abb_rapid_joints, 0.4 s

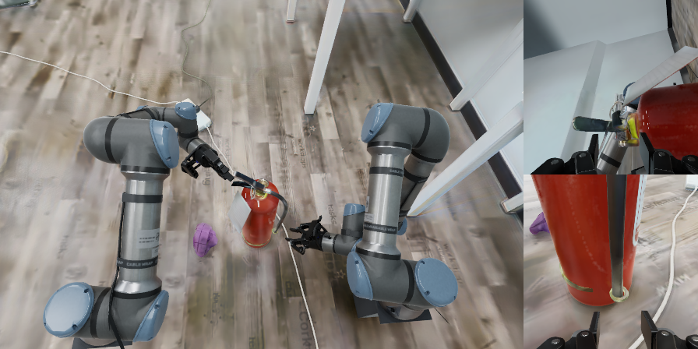R joints 78 -26 137 316 40 120, 284 -162 97, 41 70 -59, 86 -51 0, 44. L joints -97 -151 -69 -164 47 -64, 405 80 418, -76 -58 29, -12 -32 -94, 45. Camera -105 41 1279, 50 -8 -86, -8 -100 4
T_ROB_R: MoveAbsJ [78.3,-26.3,137.0,315.7,39.6,119.5], vmax, fine, tool0;
T_ROB_R: g_MoveTo 43.9;
T_ROB_L: MoveAbsJ [-97.3,-150.6,-69.3,-163.5,47.5,-63.9], vmax, fine, tool0;
T_ROB_L: g_MoveTo 44.5;

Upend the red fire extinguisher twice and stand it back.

T_ROB_R: MoveAbsJ [77.6,-28.3,138.0,318.9,41.1,117.3], vmax, fine, tool0;
T_ROB_R: g_MoveTo 43.8;
T_ROB_L: MoveAbsJ [-96.6,-151.7,-68.1,-163.8,48.1,-64.1], vmax, fine, tool0;
T_ROB_L: g_MoveTo 44.0;
